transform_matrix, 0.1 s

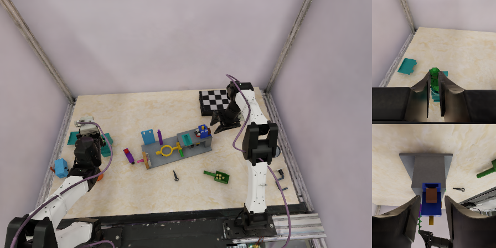R 421 -216 130, -5 27 -96, -97 -24 -1, 46. L 380 316 215, 95 26 -15, 25 -97 -9, 16. Camera -131 -43 983, 56 -3 -83, -6 -100 0
right matrix: 0.234 -0.971 -0.052 0.421 -0.933 -0.239 0.268 -0.216 -0.273 -0.014 -0.962 0.130; gripper: 0.046
left matrix: 0.166 0.247 0.955 0.380 -0.047 -0.965 0.258 0.316 0.985 -0.088 -0.148 0.215; gripper: 0.016

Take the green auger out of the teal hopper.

right matrix: 0.233 -0.971 -0.051 0.421 -0.933 -0.238 0.268 -0.216 -0.273 -0.015 -0.962 0.130; gripper: 0.047
left matrix: 0.186 0.249 0.951 0.376 -0.051 -0.964 0.262 0.315 0.981 -0.097 -0.167 0.222; gripper: 0.000
